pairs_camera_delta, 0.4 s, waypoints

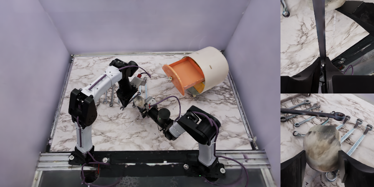R 10 60 985, -66 -61 44, 73 -66 18, 54. L -81 58 927, 18 64 75, 69 46 -56, 10. Camera 954, -3 -52 -85

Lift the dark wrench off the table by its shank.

R: position x=-4 y=-10 z=-7 rotation rx=+2.0 ry=-0.6 rz=+0.9 grip=-4 | L: position x=+3 y=-6 z=-6 rotation rx=-0.3 ry=+3.2 rz=-1.1 grip=-10
